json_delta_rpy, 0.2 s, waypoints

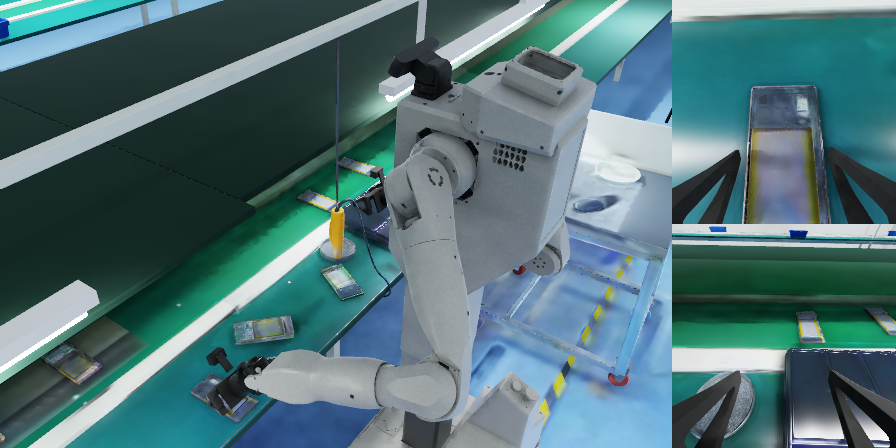R 438 -258 163, 93 -3 -38, -3 -100 0, 89. L 334 546 21, 65 0 -76, -1 -100 -1, 89. Camera -552 1298 1316, 48 -67 -56, -82 -58 0

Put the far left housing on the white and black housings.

{"left": {"position": {"x": -1.6, "y": -1.2, "z": -8.0}, "rotation": {"roll": -0.7, "pitch": 0.2, "yaw": 0.3}, "grip": 0.54}}
